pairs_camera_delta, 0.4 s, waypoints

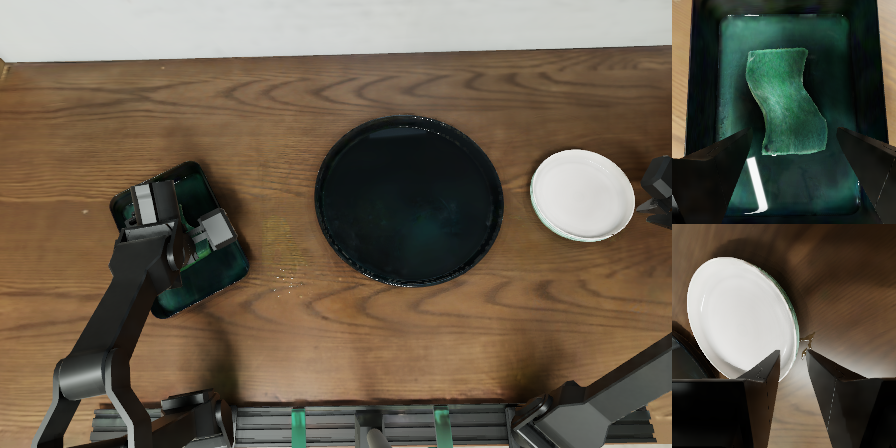R 548 -18 766, -27 13 95, 76 63 13, 23. L -270 39 786, -18 -3 98, 88 -45 15, 77. Camera 798, -2 -35 -94

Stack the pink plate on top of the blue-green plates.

R: position x=-17 y=+13 z=-69 rotation rx=+0.2 ry=+0.0 rz=+0.0 grip=-1 | L: position x=+3 y=-18 z=-72 rotation rx=+0.1 ry=-0.2 rz=+0.3 grip=+1
